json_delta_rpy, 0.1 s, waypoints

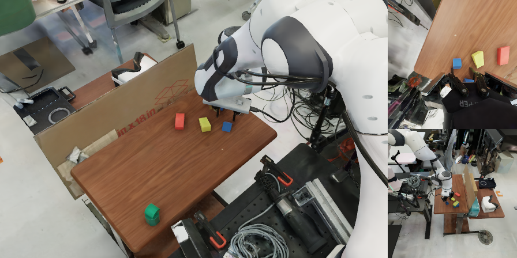R 575 -161 47, 1 1 -100, 82 57 2, 51. Camera 52 404 972, 47 -38 -79, -63 -77 0

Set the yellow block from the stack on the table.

{"arm": {"position": {"x": 32.2, "y": -18.8, "z": 44.0}, "rotation": {"roll": -0.4, "pitch": 1.0, "yaw": 7.6}}}
